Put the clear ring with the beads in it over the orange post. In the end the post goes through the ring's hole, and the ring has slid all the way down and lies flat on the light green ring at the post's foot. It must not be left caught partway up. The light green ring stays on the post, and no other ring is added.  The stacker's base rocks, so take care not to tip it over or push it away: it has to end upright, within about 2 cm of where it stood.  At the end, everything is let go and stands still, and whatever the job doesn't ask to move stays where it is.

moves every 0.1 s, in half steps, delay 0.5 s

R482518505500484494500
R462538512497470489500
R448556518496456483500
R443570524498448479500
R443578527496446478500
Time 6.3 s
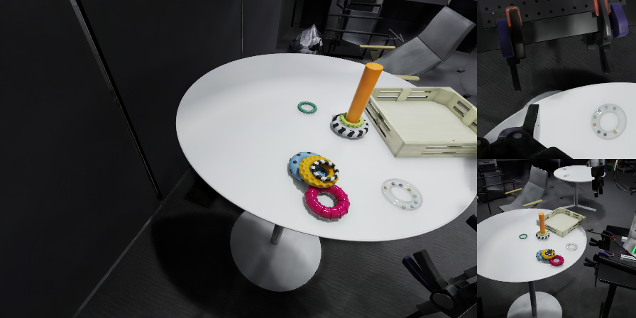C546 R630522308492596474404485476087e660437209

R445578528496444478500
R448578528495444479500
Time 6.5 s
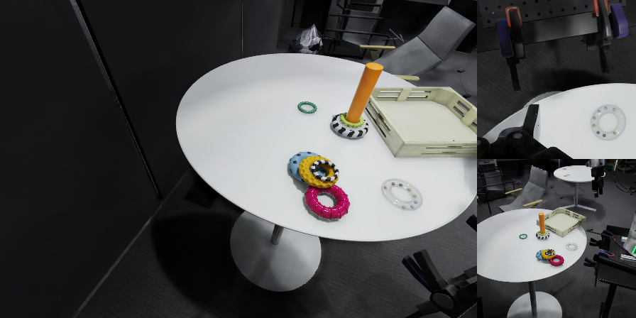C546 R628523308494596474405486472087e660437211

R449574529495444479500
R449572532495444479500
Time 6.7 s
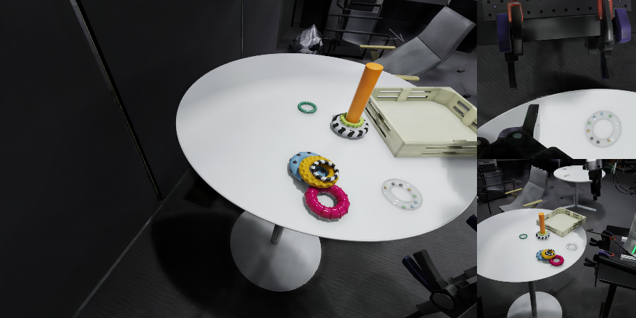C546 R624528308501596473408490461087e658435215

R448570534496446480500
R447572535496446480500
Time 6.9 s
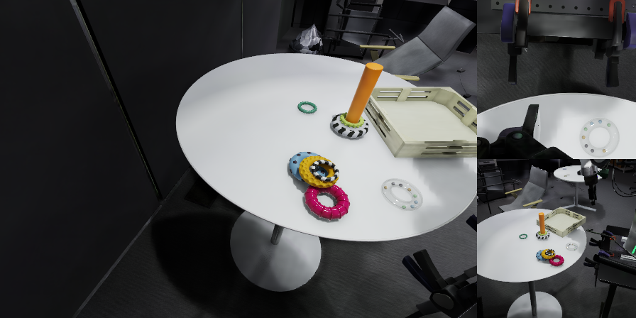C546 R619534309510596473414495450087e656433221

R447574535495446479500
R447574535495444479500
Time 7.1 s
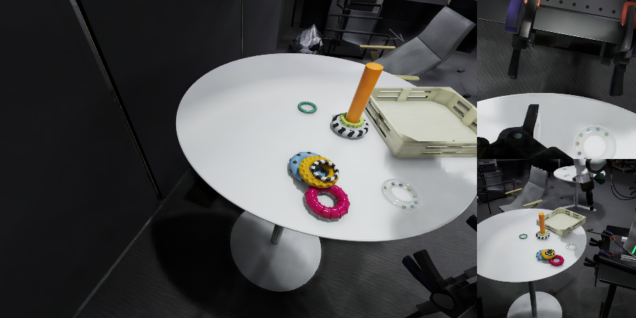C546 R616540310519595473421498438087e653432227

R444576535493444481500
R444578535493444481500
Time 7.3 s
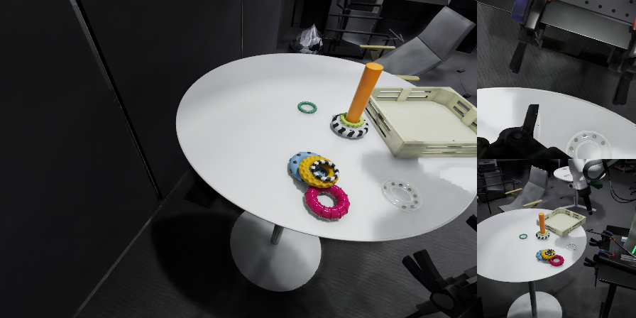C546 R613545311527593476430501428087e649431233

R444580535493446481500
R445582534495446482500
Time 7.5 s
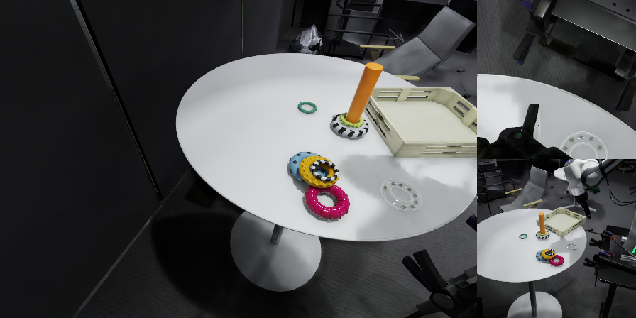C546 R609550312534592479440504420087e645430239

R445582534495446482500
R446584532495446482500
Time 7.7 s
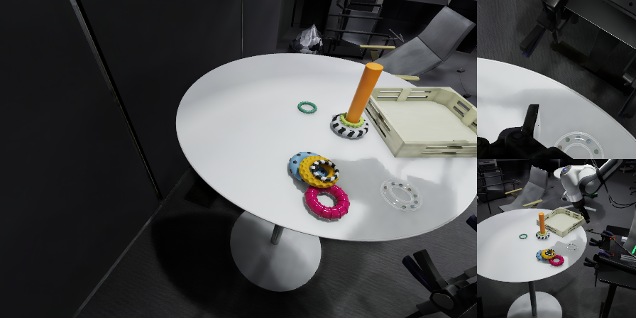C546 R606556313542589483452506412087e640430245

R446584532493446481500
R449586532493446481500
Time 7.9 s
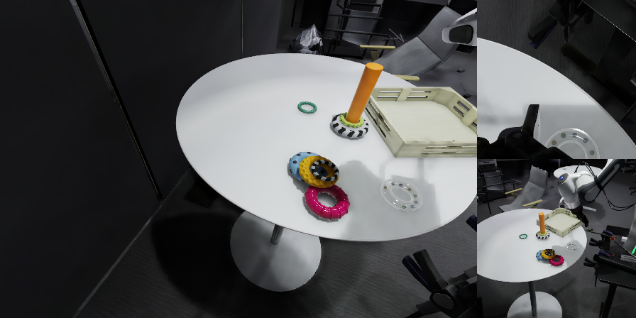C546 R603562314548587488465507407087e635432250

R449588532493446481500
R455586532495450482500
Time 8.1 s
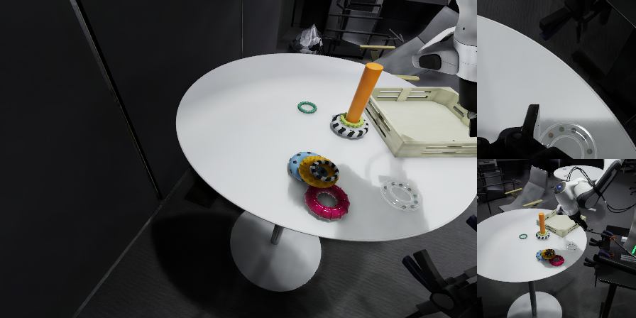C546 R600568316554584494478507403087e630433256

R460578529495456485500
R465566527495462487500
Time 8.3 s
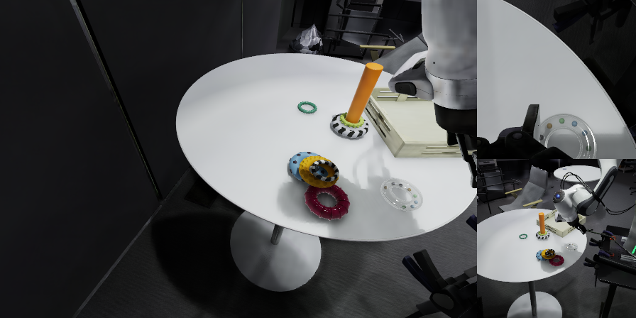C546 R597573317558581501492507401087e625436260

R471544523497474492500
R477536522497478494500
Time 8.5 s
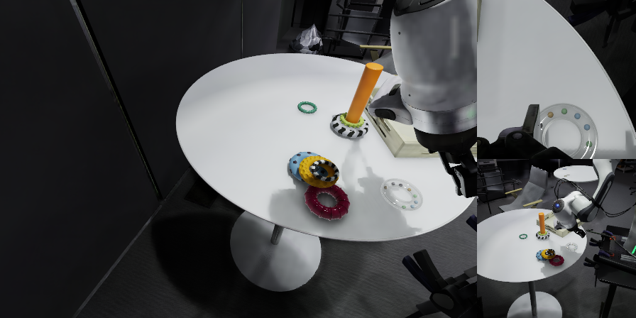C546 R594579318562578508506506400087e620439265

R480530522498480496500
R483526522498482496500
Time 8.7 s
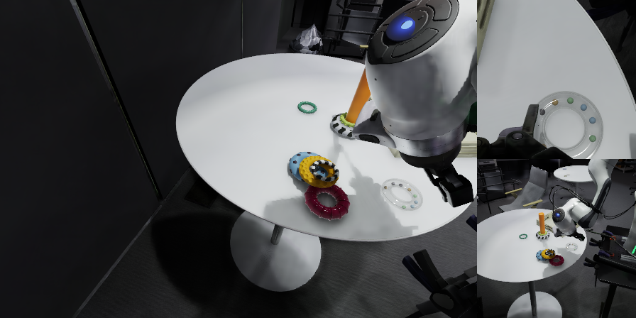C546 R592585319564575515518504402087e615442269

R485526519498482496500
R485524516498484496500
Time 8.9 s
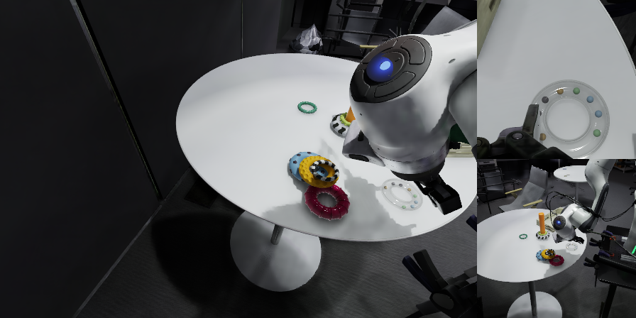C546 R591590320565574519525503403087e611445271

R485524516498484496500
R485524516500486497500
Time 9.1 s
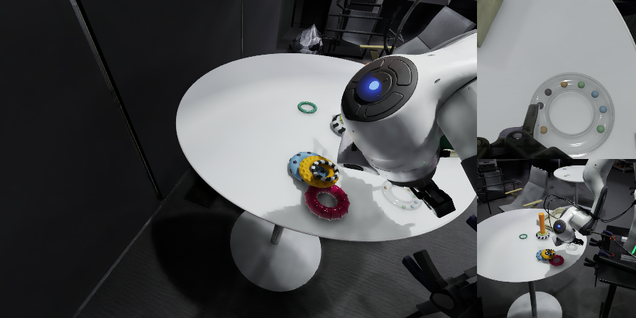C546 R590592321565573521529502404087e610446273

R485522516499486499500
R487516518500490500500
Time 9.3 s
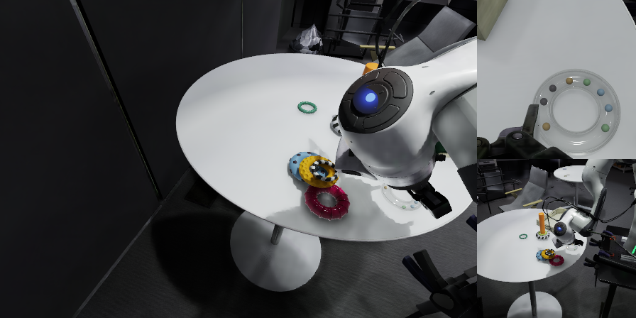C546 R590593321565572524533501406087e609448274

R488510516500494500500
R488506516
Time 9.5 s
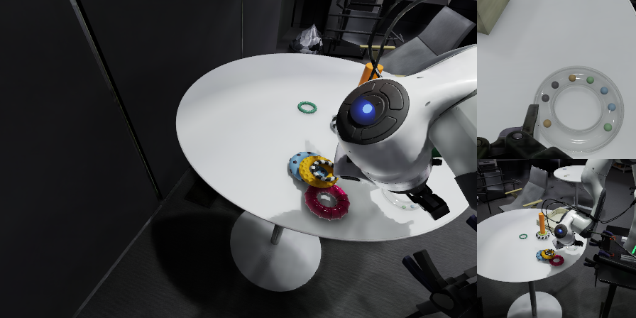C546 R590595322566571525536500407087e607449274

R489502515
R489502515
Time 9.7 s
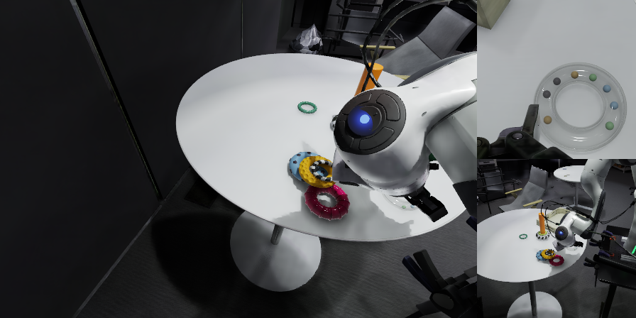C546 R590596322565571527539499408087e606449275

R491502513
R492502512
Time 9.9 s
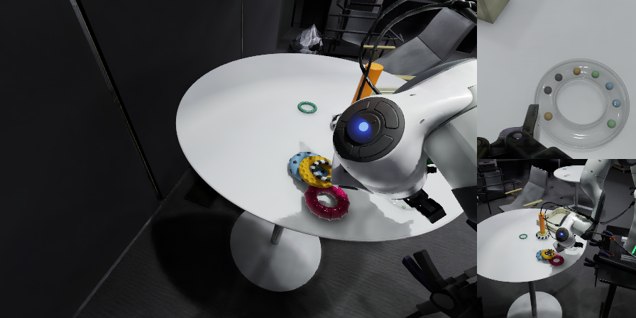C546 R590597322565570528540499408087e606450275

R495504509
R497502503
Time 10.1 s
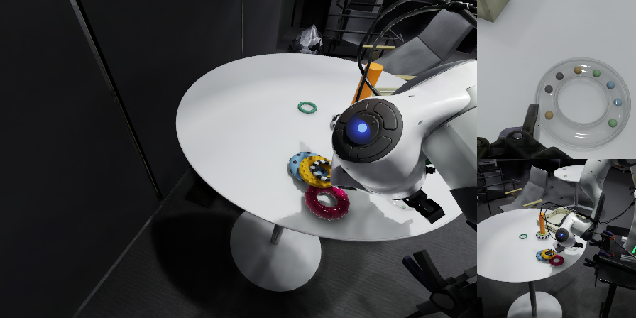C546 R589597322565570528540499408087e606450276

hold
hold
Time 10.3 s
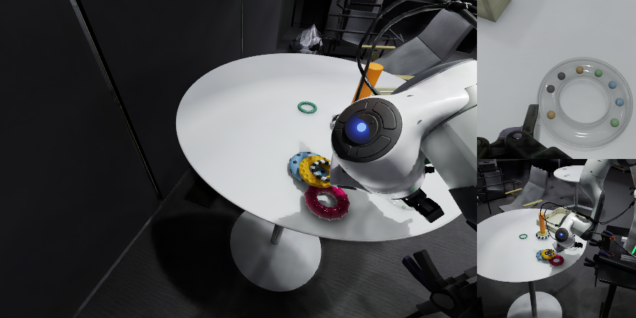C546 R589597323565570528540499409087e606450276

hold
hold
